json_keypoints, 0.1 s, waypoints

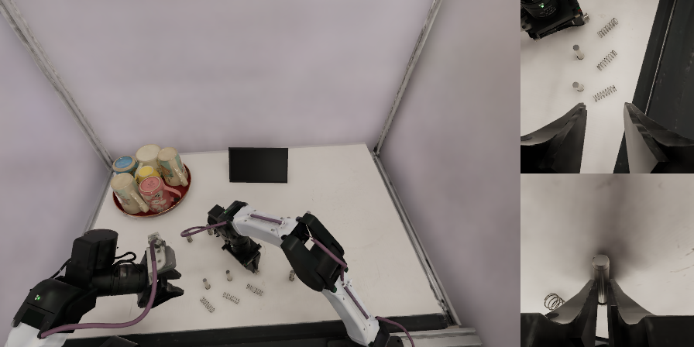R 249 -14 13, -3 -4 -100, 68 -74 1, 10. L 134 150 222, 23 -80 -55, -96 -28 1, 36. Camera -105 -46 859, 66 -1 -75, -5 -100 -3
{"right": {"points": [252.4, -8.6, 132.7, 238.5, -2.5, 12.7, 258.8, -24.7, 13.0]}, "left": {"points": [107.1, 246.3, 287.9, 107.3, 142.2, 221.8, 161.2, 157.8, 221.3]}}

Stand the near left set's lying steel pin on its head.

{"right": {"points": [247.1, -44.2, 147.5, 236.1, -41.4, 27.6, 249.4, -56.3, 27.7]}, "left": {"points": [107.6, 246.4, 287.9, 107.1, 142.4, 221.8, 161.4, 157.6, 221.4]}}
